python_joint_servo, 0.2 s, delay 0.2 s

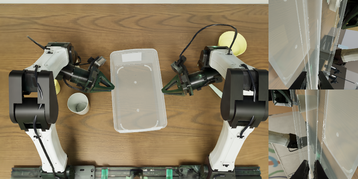R joints -1 122 78 -86 -67 -40, 290 -102 123, -24 93 -29, -2 -30 -95, 8. L joints -1 121 80 -79 64 24, 303 96 117, -23 -89 -39, 7 -41 91, 15. Camera 35 16 889, 32 -1 -95, 0 -100 1
right.servo_j([-0.013, 2.138, 1.356, -1.509, -1.169, -0.690])
right.gripper.move(0.008)
left.servo_j([-0.018, 2.110, 1.396, -1.373, 1.117, 0.427])
left.gripper.move(0.015)

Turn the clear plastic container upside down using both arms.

right.servo_j([-0.001, 2.165, 1.383, -1.508, -1.197, -0.707])
right.gripper.move(0.002)
left.servo_j([-0.018, 2.131, 1.439, -1.381, 1.139, 0.466])
left.gripper.move(0.010)
